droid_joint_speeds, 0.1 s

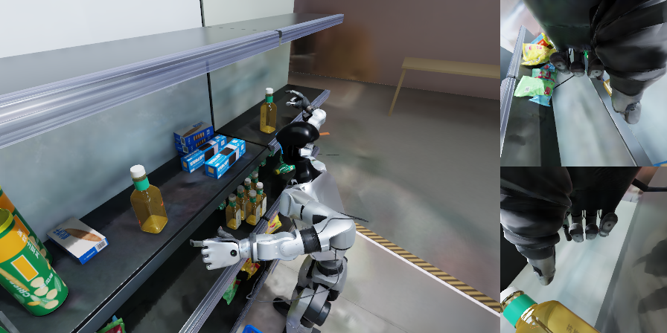R joints -107 -67 -28 -8 -44 53 67, 283 -333 548, 81 59 8, -53 78 -34, 62, tips -12 -55 142, -11 -144 140, 8 -81 91, 20 -85 88, 33 -89 77. L joints 65 28 63 -33 -70 -12 3, 100 382 418, 77 -40 -49, 46 89 1, 62, tips -44 76 112, -36 161 108, -15 99 72, 1 101 74, 16 98 65. Camera -249 661 953, 49 -66 -57, -80 -60 0

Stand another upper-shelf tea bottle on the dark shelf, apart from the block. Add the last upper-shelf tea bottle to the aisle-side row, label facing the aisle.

[-0.63, -0.07, 0.53, 0.50, 0.15, -0.04, 0.07, 0.00, 0.000, 0.000, 0.000, 0.000, 0.000, 0.000, 0.000, 0.000, 0.000, 0.000, 0.000, 0.000, 0.000, 0.000, 0.000, 0.25, 0.25, 0.50, 0.29, -0.45, 0.16, 0.00, 0.00, 0.000, 0.000, 0.000, 0.000, 0.000, 0.000, 0.000, 0.000, 0.000, 0.000, 0.000, 0.000, 0.000, 0.000, 0.000]
